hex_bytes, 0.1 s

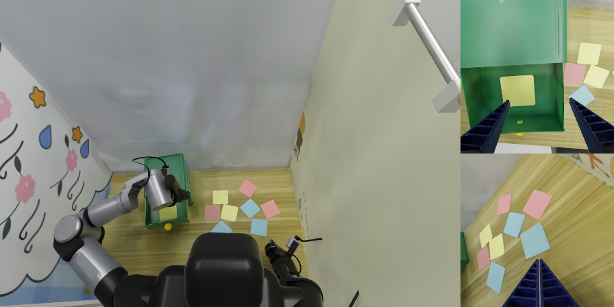R 161 1165 192, -7 67 74, 76 52 -40, 4. L -256 1017 334, -3 97 23, 99 -1 15, 89. Camera 1266, -2 88 48, 100 2 0

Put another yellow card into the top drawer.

800800800800800800F7786C94382A7ED83482524A
